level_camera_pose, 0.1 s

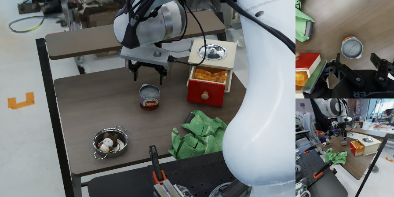R 2 805 1036, -1 100 3, -97 -2 23, 80. Camera 898, 0 65 76, 100 0 0
R500701509499600503403498523080

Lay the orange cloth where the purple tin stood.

R514687509501600507403500523040
